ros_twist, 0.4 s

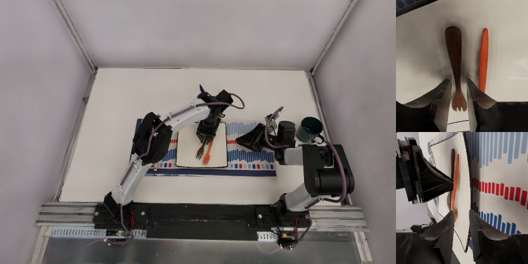R 294 -157 63, 54 75 -38, -2 -44 -90, 19. L 311 -15 27, 6 -1 -100, -36 -93 -2, 18. Camera -168 5 942, 49 1 -87, 2 -100 0

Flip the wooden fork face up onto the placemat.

right_twist: {linear: {x: 0.000, y: 0.000, z: 0.000}, angular: {x: 0.00, y: 0.00, z: 0.00}}
right_gripper: {position: 0.019}
left_twist: {linear: {x: 0.002, y: -0.001, z: 0.000}, angular: {x: -0.01, y: -0.02, z: 0.00}}
left_gripper: {position: 0.019}
